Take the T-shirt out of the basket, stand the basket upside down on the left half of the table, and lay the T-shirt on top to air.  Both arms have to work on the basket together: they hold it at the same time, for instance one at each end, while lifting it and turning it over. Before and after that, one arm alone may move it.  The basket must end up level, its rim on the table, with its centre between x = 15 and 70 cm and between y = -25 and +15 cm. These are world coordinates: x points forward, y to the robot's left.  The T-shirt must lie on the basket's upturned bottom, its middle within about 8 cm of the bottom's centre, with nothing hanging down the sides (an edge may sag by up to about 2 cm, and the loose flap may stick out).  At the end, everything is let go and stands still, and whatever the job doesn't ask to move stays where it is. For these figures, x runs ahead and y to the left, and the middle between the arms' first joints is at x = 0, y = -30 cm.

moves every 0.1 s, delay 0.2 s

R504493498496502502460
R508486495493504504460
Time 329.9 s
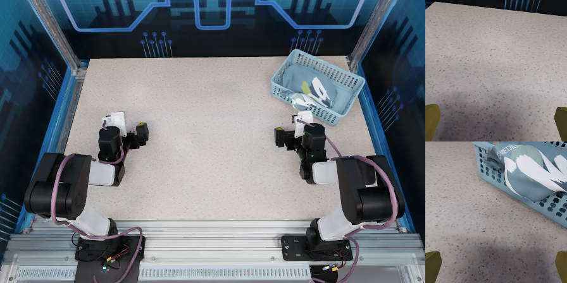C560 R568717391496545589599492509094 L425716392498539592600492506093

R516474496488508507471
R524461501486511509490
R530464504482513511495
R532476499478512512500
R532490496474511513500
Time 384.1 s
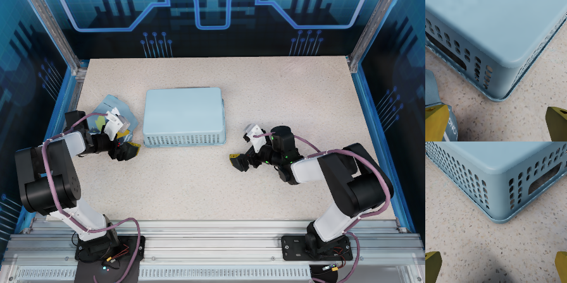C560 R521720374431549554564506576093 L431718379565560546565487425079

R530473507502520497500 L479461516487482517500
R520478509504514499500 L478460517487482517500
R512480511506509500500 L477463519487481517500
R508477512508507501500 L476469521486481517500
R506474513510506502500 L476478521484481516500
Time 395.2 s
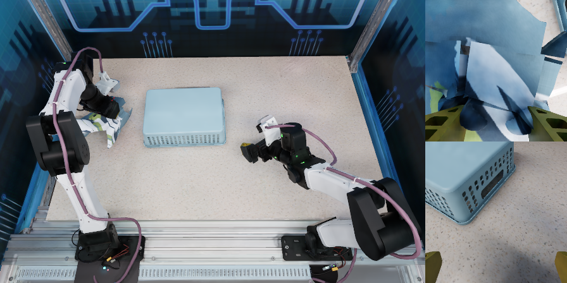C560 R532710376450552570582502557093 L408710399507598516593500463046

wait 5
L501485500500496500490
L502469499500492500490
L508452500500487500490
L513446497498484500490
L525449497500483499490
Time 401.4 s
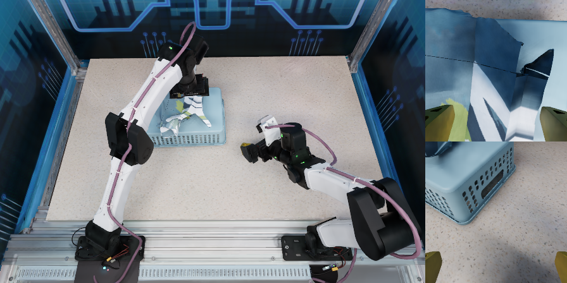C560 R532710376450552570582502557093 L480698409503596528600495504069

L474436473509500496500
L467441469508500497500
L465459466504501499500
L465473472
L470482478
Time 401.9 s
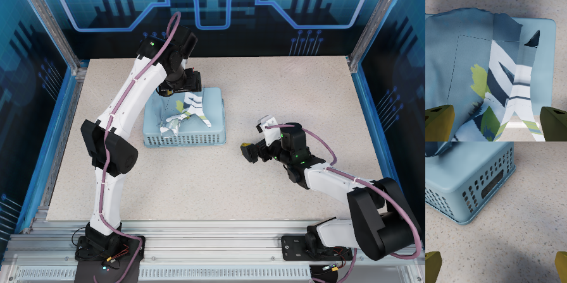C560 R532710376450552570582502557093 L474679399507593536600491503069

L479488484
L483489485
L485489486
L486489488
L488489490502501498500
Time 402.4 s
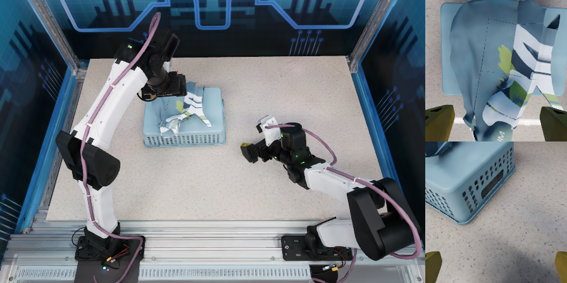C560 R532710376450552570582502557093 L464674391505593536600493504070

L490490491502501498500
L491492491502501498500
L490492491502501498500
L490491491502501497500
L492490494503501497500
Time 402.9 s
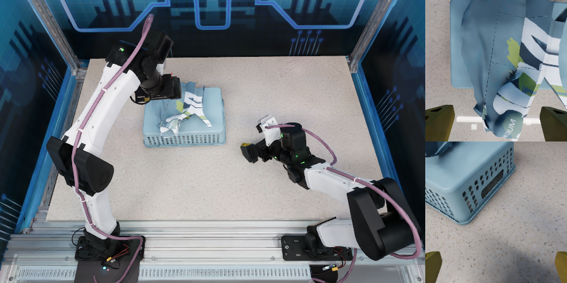C560 R532710376450552570582502557093 L461673388504593536600494504070

L495492496502502497500
L497493498502502497500
L498494499502502497500
L498494499502501497500
L499494499502501497500
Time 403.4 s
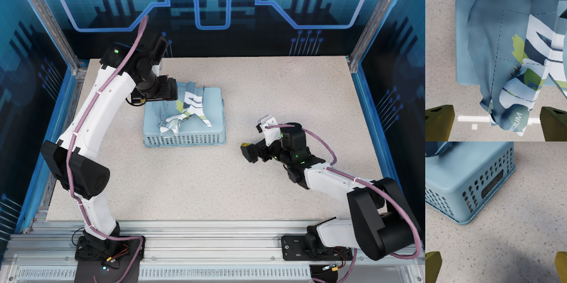C560 R532710376450552570582502557093 L459672386504593536600494504070

L499495499502501497500
L500496499
L501498500
hold
hold
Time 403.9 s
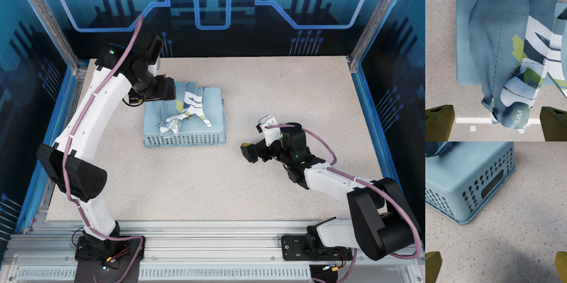C560 R532710376450552570582502557093 L458670386507593537600492503070

hold
hold
hold
hold
hold
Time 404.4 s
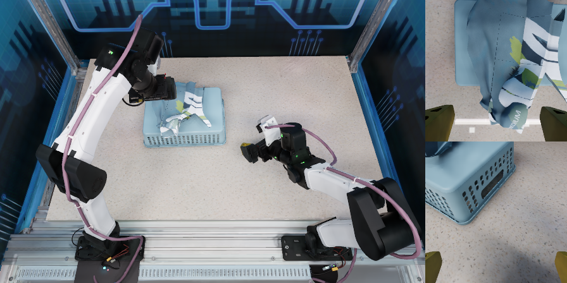C560 R532710376450552570582502557093 L458670386507592538600491503070

hold
hold
hold
hold
hold
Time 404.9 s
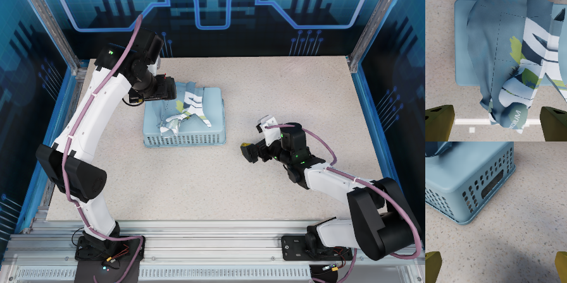C560 R532710376450552570582502557093 L458670386507592538600491503070

hold
hold
hold
hold
hold
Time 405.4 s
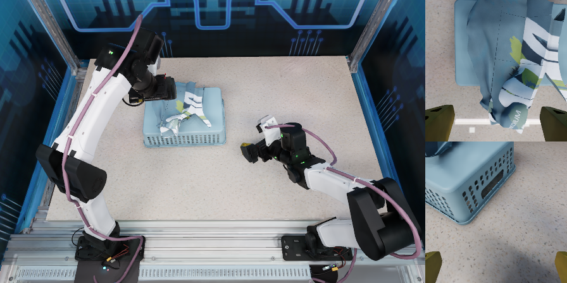C560 R532710376450552570582502557093 L458670386507592538600491503070

done
